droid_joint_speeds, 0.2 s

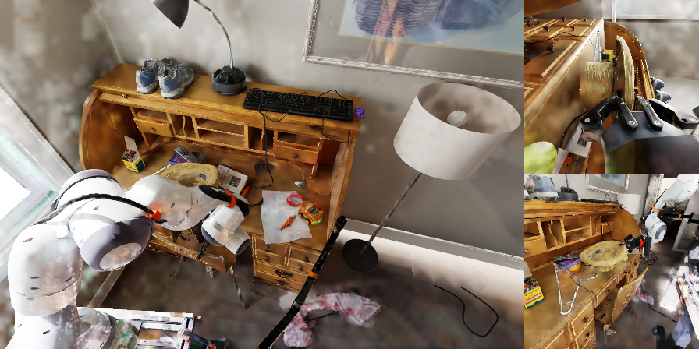R joints -55 29 8 -127 83 99 -69, 516 -188 172, 71 69 -15, 7 14 99, 22. Camera -104 -503 1028, 66 3 -75, 5 -100 0

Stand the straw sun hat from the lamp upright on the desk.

[0.01, 0.06, 0.00, 0.01, 0.02, 0.03, -0.06, 1.00]
